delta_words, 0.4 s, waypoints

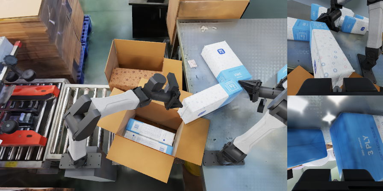R 516 746 492, -75 46 47, -62 -25 -74, 0. L 180 742 346, 94 35 -2, 9 -29 -95, 0. Camera 1212, 0 88 48, 100 0 0

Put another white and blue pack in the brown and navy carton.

R left 4 down 8 away 1 tipaway 0 L down 18 near 1 tipnear 1 tipleft 1
